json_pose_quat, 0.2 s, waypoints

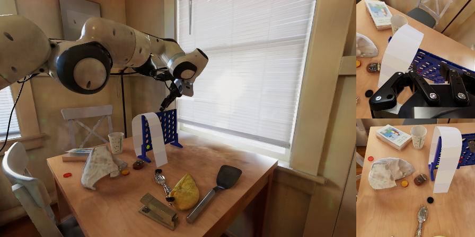R 776 192 280, -6 67 -74, 91 34 24, 52. Camera 174 -503 434, 70 68 -23, 70 -71 0
{"arm": {"position": [0.776, 0.192, 0.280], "rotation": [0.219, -0.497, -0.789, -0.288], "gripper": 0.052}}

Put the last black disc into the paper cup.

{"arm": {"position": [0.760, 0.174, 0.265], "rotation": [0.194, -0.399, -0.857, -0.262]}}
